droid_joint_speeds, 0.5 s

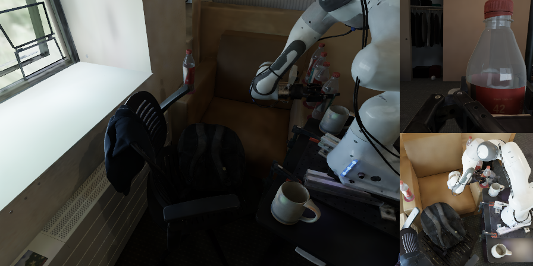R joints -60 65 27 -103 -67 52 -6, 147 -366 80, -95 -25 17, -25 97 3, 63. Camera 119 683 588, 43 -63 -65, -82 -57 1

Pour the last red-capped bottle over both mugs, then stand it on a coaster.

[0.02, -0.01, -0.02, 0.00, 0.01, 0.02, -0.01, 0.75]
